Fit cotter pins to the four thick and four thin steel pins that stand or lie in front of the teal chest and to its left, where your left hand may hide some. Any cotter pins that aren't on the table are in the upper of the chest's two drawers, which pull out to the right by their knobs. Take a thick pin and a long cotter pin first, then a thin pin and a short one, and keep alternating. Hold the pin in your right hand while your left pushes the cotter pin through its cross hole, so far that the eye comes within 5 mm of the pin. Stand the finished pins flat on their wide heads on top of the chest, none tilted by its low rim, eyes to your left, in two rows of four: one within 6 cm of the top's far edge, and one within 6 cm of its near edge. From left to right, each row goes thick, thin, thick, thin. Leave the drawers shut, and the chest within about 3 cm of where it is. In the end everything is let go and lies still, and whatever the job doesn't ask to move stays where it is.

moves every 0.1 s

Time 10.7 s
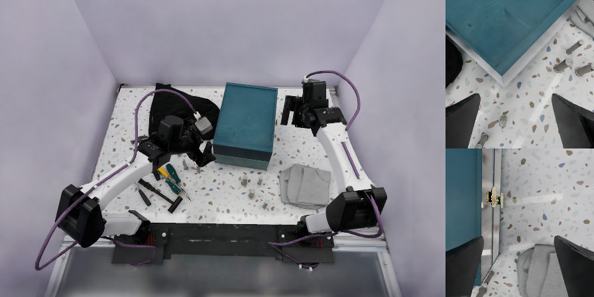C560 R569687390504572569599504489087 L488701368574551543554491416087

R501502500497506505500
R502503500494512509500
R504504501491517512500
R505500504491521514500
R507497504491523514500
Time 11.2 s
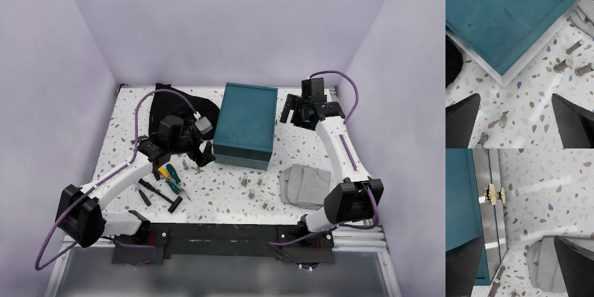C560 R569690390506579561596512475087 L488701368574551543554491416087

R508498503491524513500
R507500501490525513500
R507503500489525513500
R507504500488525513500
R508504500488525513500
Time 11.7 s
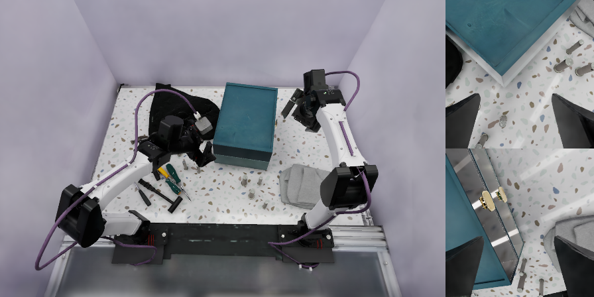C560 R570692391509587548583520448087 L488701368574551543554491416087

R507505500489525513475
R506505499489525513475
R505506498489525514483
R505505500489524514500
R504506500489524515500
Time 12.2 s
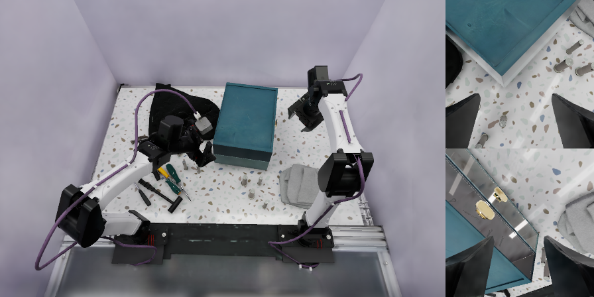C560 R572696392506594533562522425062 L488701368574551543554491416087

R503506500489524515500
R501506501490524516500
R499506502490524516500
R497506504491524516500
R496506506491524516500
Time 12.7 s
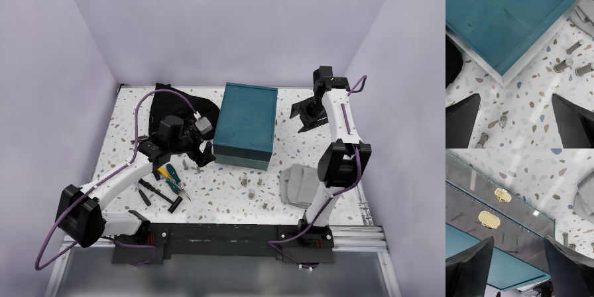C560 R572700393497598521536521409062 L488701368574551543554491416087

R493507507490524517500
R491507510490523517500
R486508512489523517500
R482508513489522517500
R480507513489521517500
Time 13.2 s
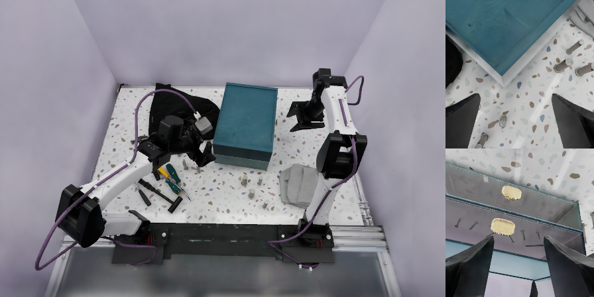C560 R568706398483598512508514401062 L488701368574551543554491416087

R481505511490519516500
R482503510491517514500
R486499506493512510500
R487498504495509508500
R489498502496507506500
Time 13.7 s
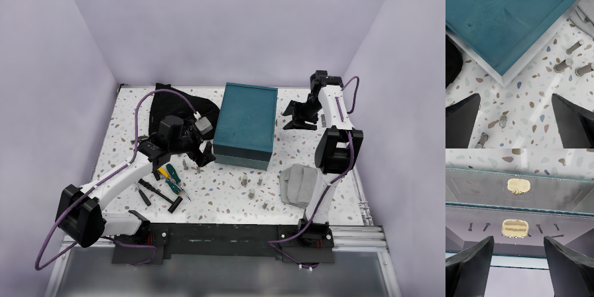C560 R564708402472596509491506401062 L488701368574551543554491416087

R489499502496506506500
R489501502495505505500
R487503502495505505500
R487504502495505505500
R489501502497504505500
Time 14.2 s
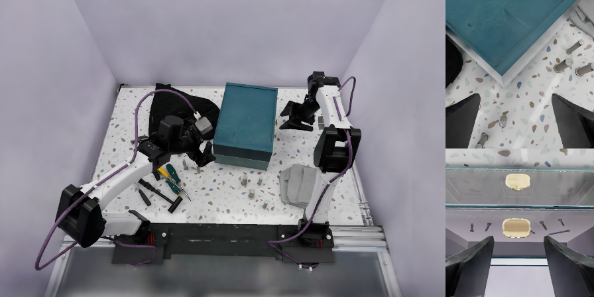C560 R561710402469595507485502401062 L488701368574551543554491416087

R493499502498503504500
R495500501498502503500
R496500499498501502500
R496501499
R497501499
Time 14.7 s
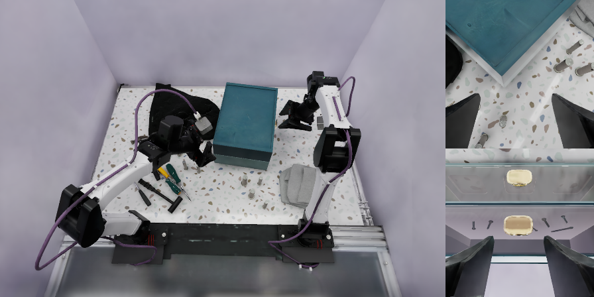C560 R560709403467594507483502401062 L488701368574551543554491416087

R497501499
R498500499
R498499499
R499497499
R500497500
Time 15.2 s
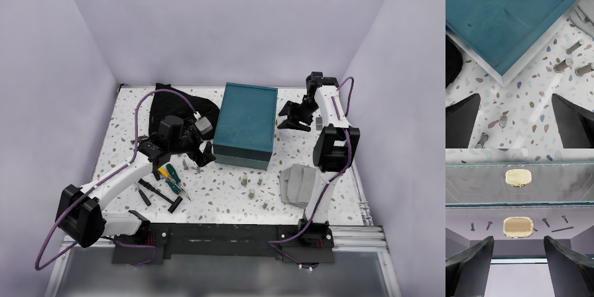C560 R559710403466594506483501401062 L488701368574551543554491416087

R500497500
R501498500
hold
hold
hold
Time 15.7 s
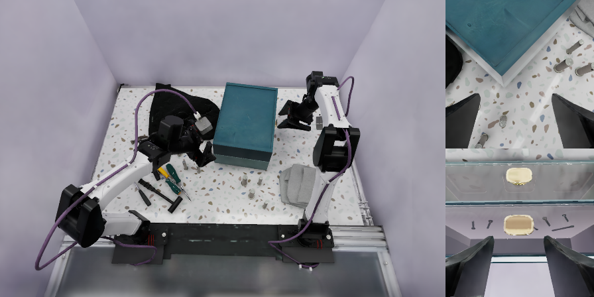C560 R559710403466594507483501401062 L488701368574551543554491416087

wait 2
R498508500
R495516501
R493522501
R491526500
R493519502
R496512503
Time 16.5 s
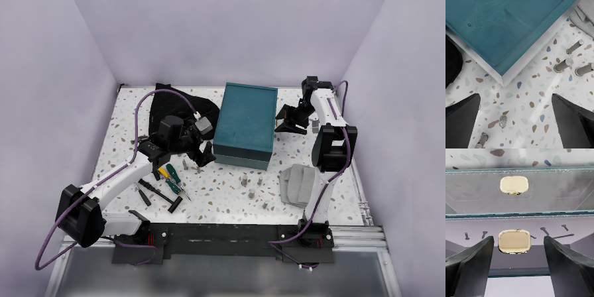C560 R557715403466594505484499401062 L488701368574551543554491416087

R499506503
R500505501
R500505499500501500460
R500504499500501500460
R500501499500501500460
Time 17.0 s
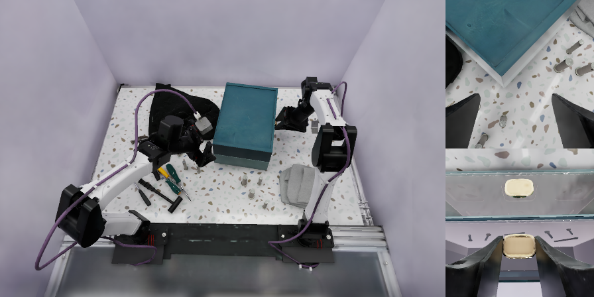C560 R557717404466594506483500401039 L488701368574551543554491416087

R499500498499500500462
R499500498499500500462
R499500498499500500462
R499500498
R500500498
R499500498
R499500498
R509500497
R518499496499501500490
R531499494
R542499492
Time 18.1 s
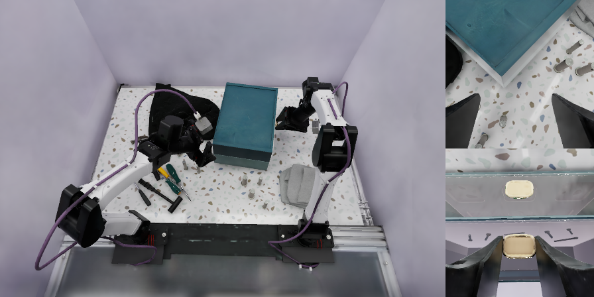C560 R559717403466594506483500401039 L488701368574551543554491416087

R553499490
R558499489
R557499489
R555499490
R554499491
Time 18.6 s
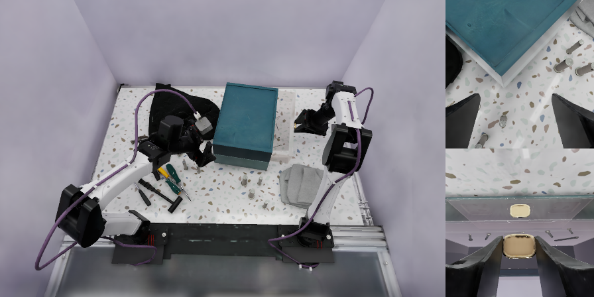C560 R578717400465593507482501402039 L488701368574551543554491416087

R554499491
R553499492
R551499492
R542499493
R534499494
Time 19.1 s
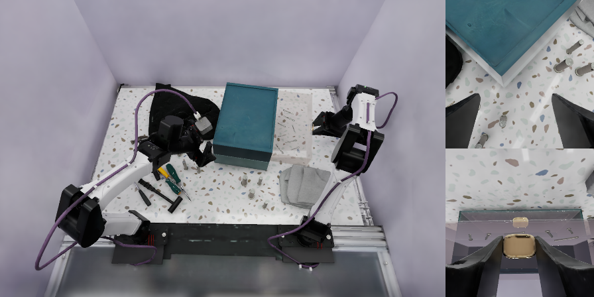C560 R594717397465593507482500402039 L488701368574551543554491416087

R522499497
R515499498
R511499499
R509499499
R509499499500500498517
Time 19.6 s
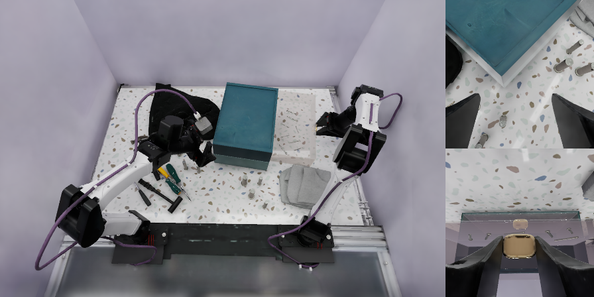C560 R597717396465593507482500402039 L488701368574551543554491416087

R509499499500500498518
R508499499500500498517
R506500499
R504502499
R501502499
